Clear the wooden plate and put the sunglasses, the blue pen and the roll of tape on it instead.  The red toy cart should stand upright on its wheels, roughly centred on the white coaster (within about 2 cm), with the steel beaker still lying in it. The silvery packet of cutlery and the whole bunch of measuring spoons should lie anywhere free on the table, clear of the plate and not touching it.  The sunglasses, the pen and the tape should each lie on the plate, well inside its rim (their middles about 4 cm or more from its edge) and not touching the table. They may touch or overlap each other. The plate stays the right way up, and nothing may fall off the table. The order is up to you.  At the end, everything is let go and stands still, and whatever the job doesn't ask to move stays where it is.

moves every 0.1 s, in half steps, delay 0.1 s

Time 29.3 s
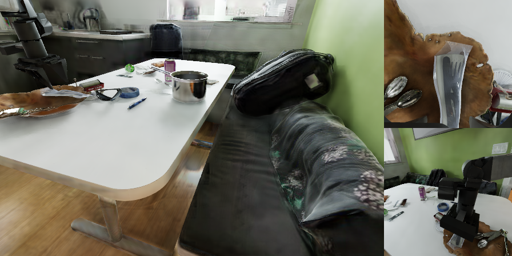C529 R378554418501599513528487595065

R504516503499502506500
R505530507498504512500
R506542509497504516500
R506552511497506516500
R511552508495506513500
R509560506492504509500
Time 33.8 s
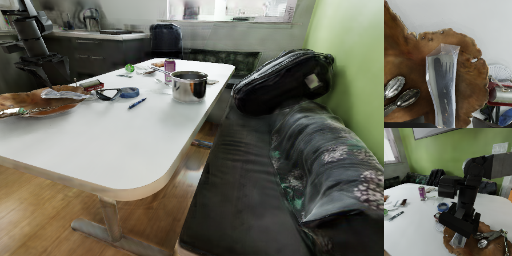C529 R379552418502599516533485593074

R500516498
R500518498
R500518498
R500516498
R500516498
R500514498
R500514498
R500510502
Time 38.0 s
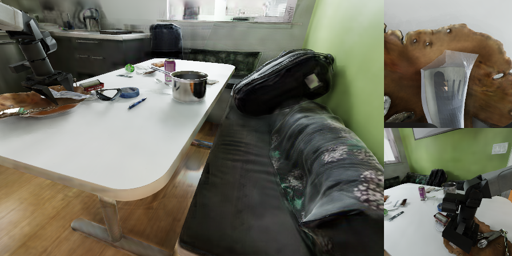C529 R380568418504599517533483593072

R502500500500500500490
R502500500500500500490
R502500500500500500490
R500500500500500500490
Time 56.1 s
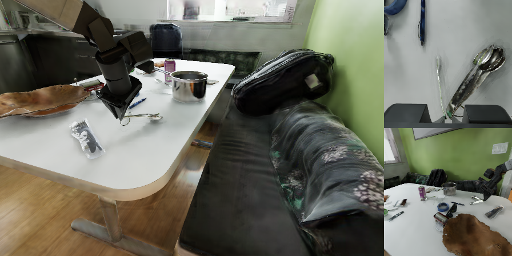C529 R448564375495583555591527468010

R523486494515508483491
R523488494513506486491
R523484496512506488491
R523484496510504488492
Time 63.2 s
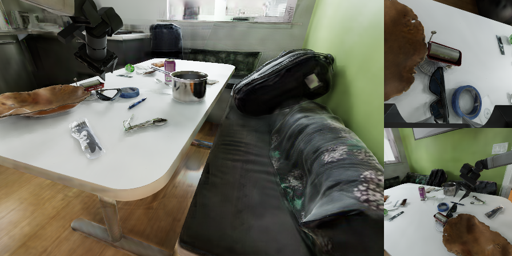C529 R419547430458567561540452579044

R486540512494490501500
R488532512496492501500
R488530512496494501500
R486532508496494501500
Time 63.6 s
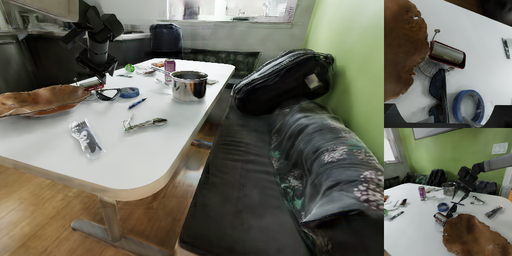C529 R418550432456568559535452580044

R486534510496494501500
R488534508496494501500
R493530507496496501500
R495526503
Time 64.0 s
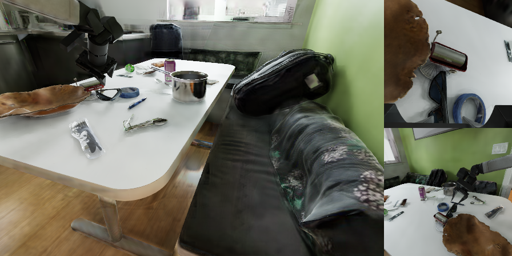C529 R416552433455568558533452581044

R496522499
R496520499
R496520499
R496520499
R496520499
R496516497
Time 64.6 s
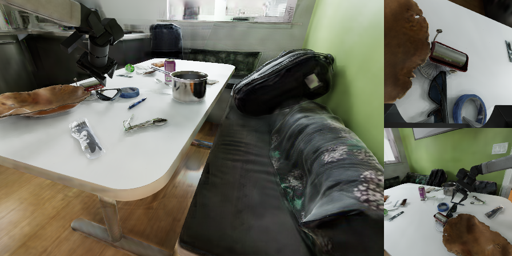C529 R416554434455568558533452581044

R496508497
hold
hold
hold
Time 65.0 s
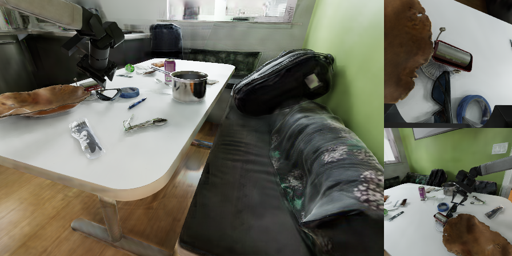C529 R416555433454569557533454582044

hold
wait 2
R496510511
R491522525502502498500
R486534532
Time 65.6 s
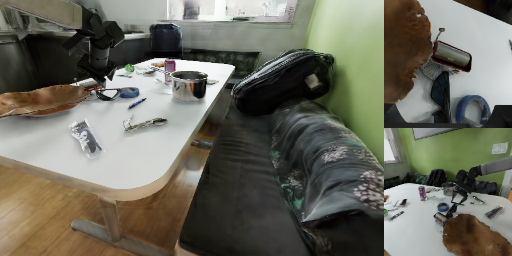C529 R415555434454568557532453582044

R484544532
R492536523
R502530521
R509522520502508498500
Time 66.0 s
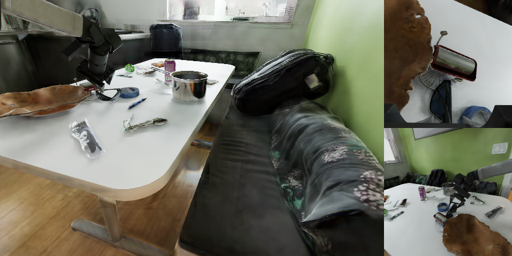C529 R411561438453568556531454583044

R511522518500508498500
R507524518500506498500
R505522517
R505518517
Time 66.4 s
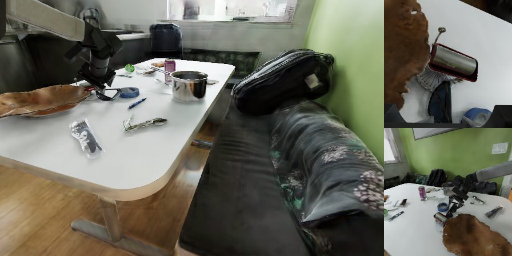C529 R411564439452568556532454583044

R507514516501504496500
R507512516501506496500
R508514514501506496500
R508514510501506496495
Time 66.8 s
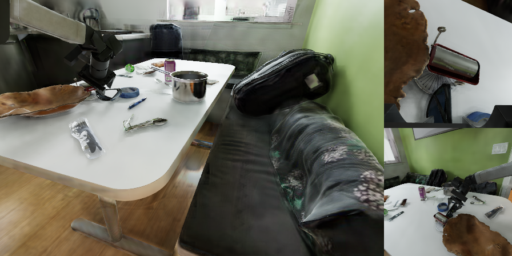C529 R410565441452568556532454583044

R510512510501506496495
R513510506501506496495
R513510505499506496495
R513510505499506496495
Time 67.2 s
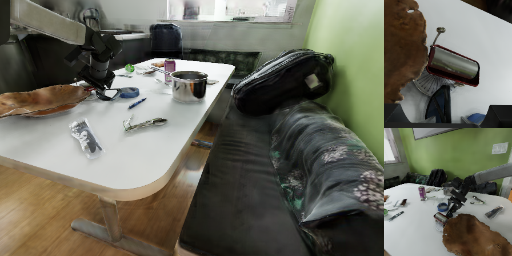C529 R409566441452567556532454583034

R513510505499506496495
R511508504499504496495
R508504503500504498495
R506498503500502498495
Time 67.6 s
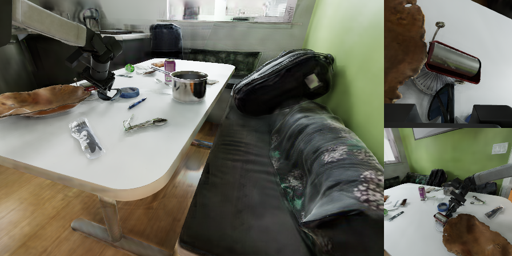C529 R410567442454569556533454583024

R502496502502500500495
R500498500500500500495
R500498500500500500495
R500498500500500500495
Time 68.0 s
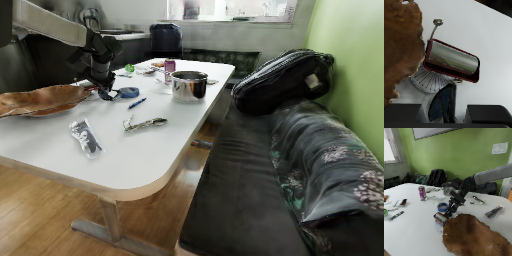C529 R411567442455569557533454582015

R500498500500500500495
R500498500500500500495
R500498500500500500495
R500498500500500500508
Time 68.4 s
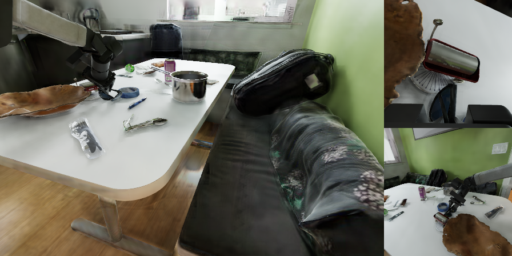C529 R411567442455569557533454582013

hold
hold
hold
R508456491500504500500
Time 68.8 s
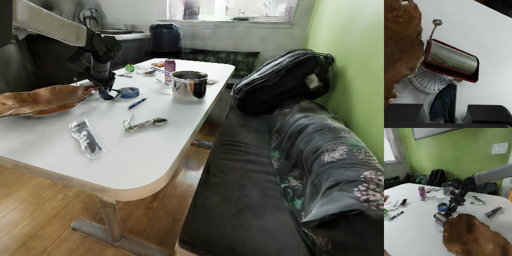C529 R411567442455569557533453582014

R517412483500508500500
R490384468500516500500
R459362456502520500500
R436372448506524499500
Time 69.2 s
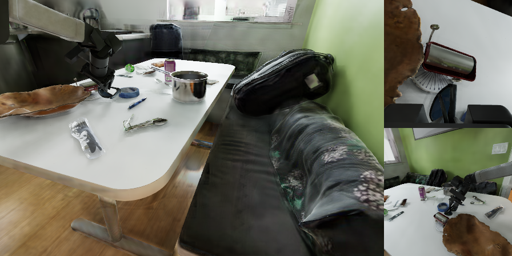C529 R410563439457570556537457582014

R422392461511522498500
R416428472511522498500
R448462484508516499500
R457478480506520499500
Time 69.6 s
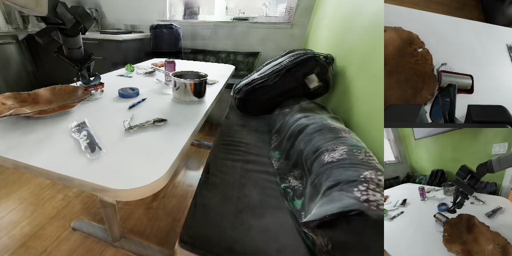C529 R397548432462570560543456579014

R454478473506522499500
R444470461507526497500
R453456477511518498500
R446458484514516499500
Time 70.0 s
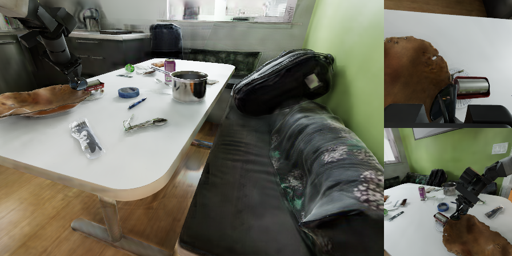C529 R388551426468573561550459576014

R448470482514520499500
R449488468510522500500
R458490474508518499500
R470496486510514500500
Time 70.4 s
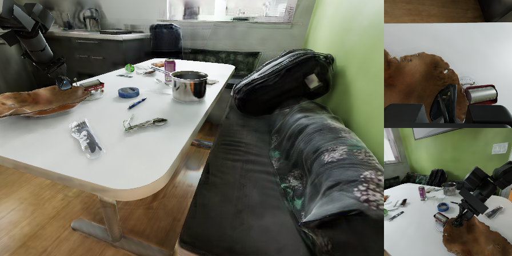C529 R378551422472572564555457572014

R489498496512512500500
R497502495510512500500
R499502496510510500500
R496498497510506500500
